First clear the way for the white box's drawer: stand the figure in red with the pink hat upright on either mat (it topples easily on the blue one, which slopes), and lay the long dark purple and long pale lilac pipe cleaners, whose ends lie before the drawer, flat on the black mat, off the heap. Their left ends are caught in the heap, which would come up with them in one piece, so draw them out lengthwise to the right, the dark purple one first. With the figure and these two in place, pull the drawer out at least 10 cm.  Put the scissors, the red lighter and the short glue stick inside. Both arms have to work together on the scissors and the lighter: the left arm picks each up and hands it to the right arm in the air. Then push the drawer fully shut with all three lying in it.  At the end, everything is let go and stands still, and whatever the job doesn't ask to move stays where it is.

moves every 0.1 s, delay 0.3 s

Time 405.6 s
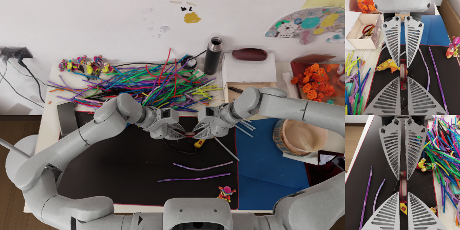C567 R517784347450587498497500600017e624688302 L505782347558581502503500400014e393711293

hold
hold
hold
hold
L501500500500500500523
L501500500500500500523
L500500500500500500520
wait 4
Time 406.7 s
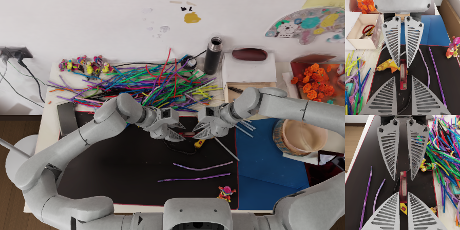C567 R517784347450587498497500600017e624688302 L506782347558581502503501400035e393710293

L494492500
L487483500
R509499509 L469476500
R518497517 L456474499
R532496530 L450481496e478459467
R541494539 L449487495e482458465
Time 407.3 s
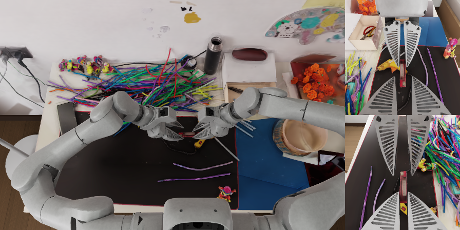C567 R517784348450587498497500600017e625688302 L502777347559581502503500400035e391707290

R548496546500505498490 L458492499
R550498547500509497490 L469498496
R552503547500512496490e501508497 L484500497
R553505546500515496490e500510498 L493502499
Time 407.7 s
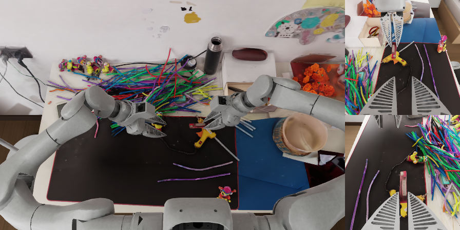C567 R530783359450587498497501600017e626688300 L485768346559581502502501400035e383694279

R554512541499517496490 L498501500
R554511541499517495490 Le500508500
R551507543499516495490 Le500509500
R549506543499516496490 L500503500
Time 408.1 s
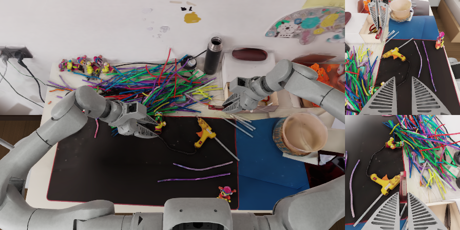C567 R551785377455589506515501599017e626690300 L480767345558581502503501400035e382689275

R538514536499513497490
R528522530499511497490 L499500503
R509532519500506499490e486523512 L499500502
R496538511e486527509
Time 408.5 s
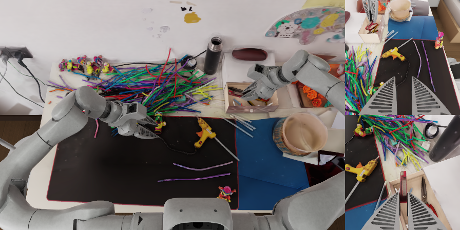C567 R572789394464592514537500593017e623692303 L480767344558581501502500400035e382691275

R494545500
R494539501
R494526503
R495519502
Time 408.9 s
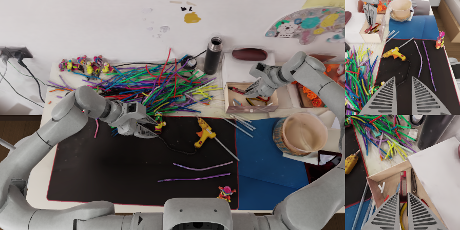C567 R576802401466593517544500590017e619699307 L479767345558581502503501400035e382691275

R496509502
R497502502
R497498503
R498497503
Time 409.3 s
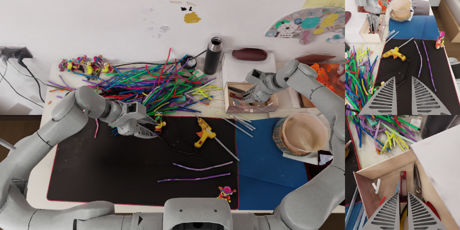C567 R575812400467593516543500590017e615704308 L479767345558581502503500400035e382691275

R497497503
R497497503
R498498502
R499499501
hold
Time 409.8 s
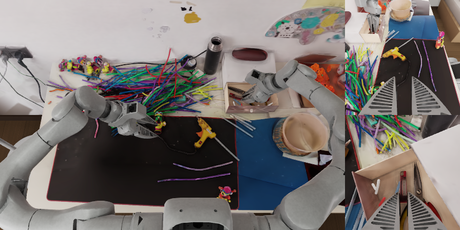C567 R575813401466593516543500590017e615705308 L480767345558581502503500400035e382691275

hold
hold
R500500500500500500514
R500500500500500500514
R500500500500500500513
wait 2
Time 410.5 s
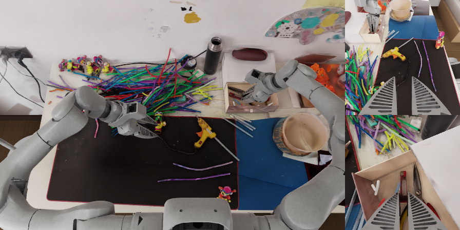C567 R575812401466593516543500590022e615705309 L480767345558581502503500400035e382691275

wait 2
R500487500
R500475500
R501457500
R502447501500501500500
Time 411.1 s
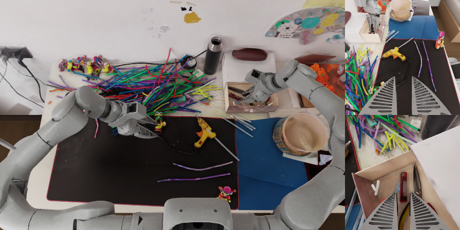C567 R574812401466593516543500590029e616704308 L480767345558581502503500400035e382691275

R506455494500510500500
R509467486500518499500
R513484476500523499500
R513493473500525499500e519505470
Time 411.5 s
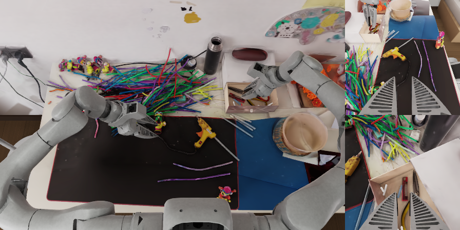C567 R574797400466593517545501589029e619698306 L480767345558581502503500400035e382691275

R515501470499524499500e515509472
R515510465497521499500
R514508469497520499500
R513503474498520499500
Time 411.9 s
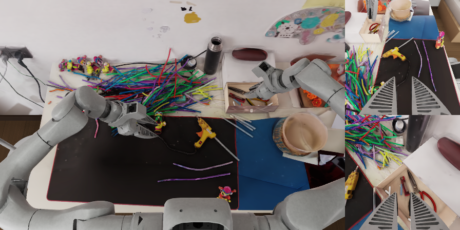C567 R576788394472592529571500570029e627695297 L480767345558581502503500400035e382691275

R512503475499521499500
R511502475500522499500
R510511480503524500500
R509522482505526500500
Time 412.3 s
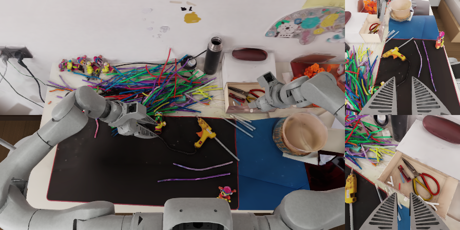C567 R579790383482593533589501546029e631697288 L480767345558581502503500400035e382691275

R506530488505522501500
R502531496506517501500
R501521506504509501500
R498511511
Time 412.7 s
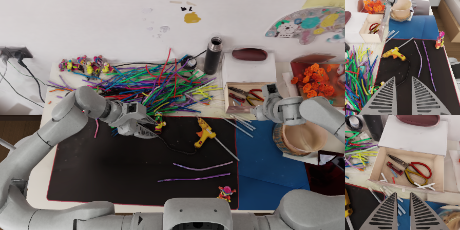C567 R583794378494590542599500514029e634698279 L480767345558581502503500400035e382691275

R499503520
R498501523
R497498529
R497498533e488511525
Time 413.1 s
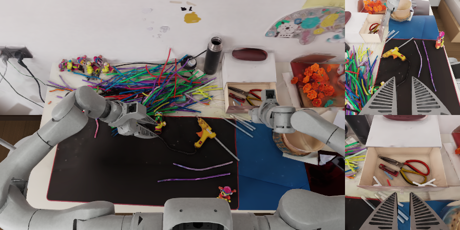C567 R583801381499588547600501502029e633702278 L480767345558581502503500400035e382691275

R497498536e486512527
R496506529
R496504530
R497498535
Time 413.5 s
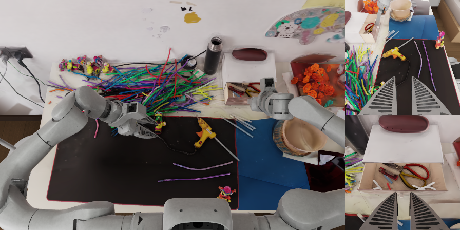C567 R583800394499588548600501502029e629704287 L480767345558581502503500400035e382691275

R498497532
R498497527
R498497519
R498497514
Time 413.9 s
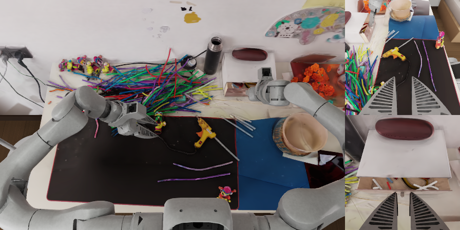C567 R583802405498589546600501502029e624707296 L480767345558581502503500400035e382691275

R499497508
R500497504
R500497503
R500497503
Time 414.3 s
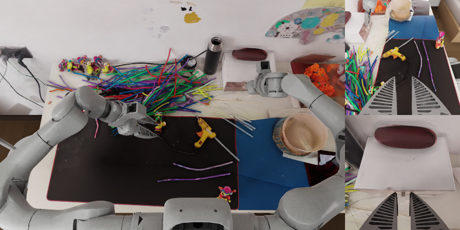C567 R582802411498589546600501502029e620708301 L480767345558581502503500400035e382691275

R501497503
R501497502
R501498502
hold
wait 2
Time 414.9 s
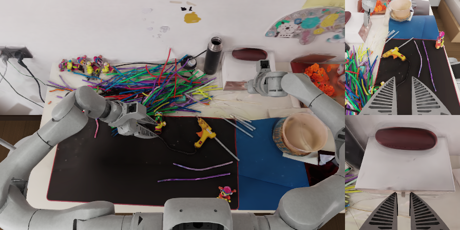C567 R582801412498589546600501502029e620708302 L480767345558581502503500400035e382691275

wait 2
R500497490
R500494481
R501483473
R502474469
R503464475
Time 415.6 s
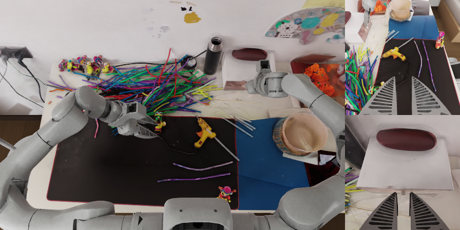C567 R582800410498588547600500503029e621707300 L480767345558581502503500400035e382691275

R503460481
R502467487
R501477491
R501489494
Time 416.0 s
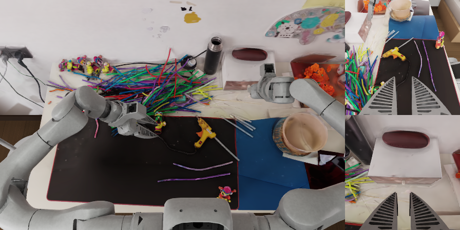C567 R582789400498588547600501503029e627702294 L480767345558581502503500400035e382691275

R500496497
R500500497
R499500497
R499501498
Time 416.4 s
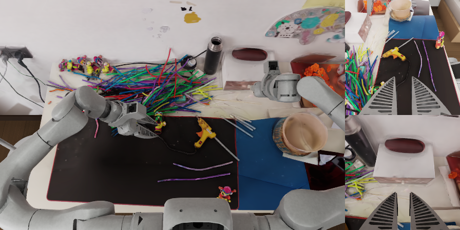C567 R583781398498588547600501502029e629699291 L480767345558581502503500400035e382691275

R499501498
hold
hold
hold
hold
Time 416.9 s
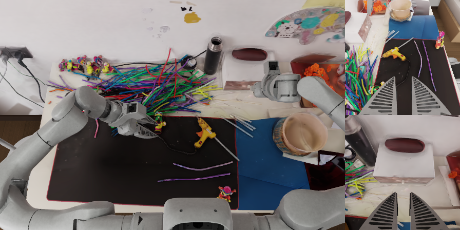C567 R582781398498588547600501502029e629699291 L480767345558581502503500400035e382691275

hold
hold
hold
hold
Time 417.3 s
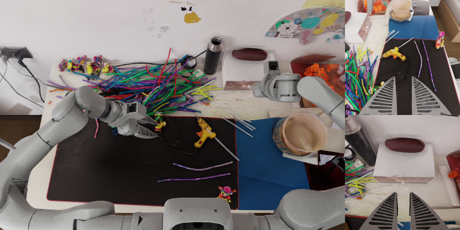C567 R582781398498588547600501502029e629699291 L480767345558581502503500400035e382691275

hold
hold
hold
hold
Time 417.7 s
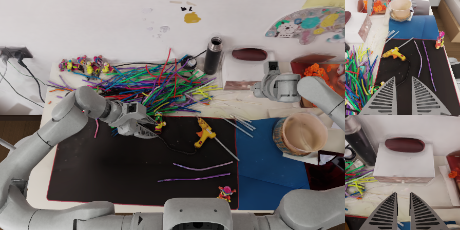C567 R582781397498588547600501502029e629699291 L480767345558581502503500400035e382691275

done
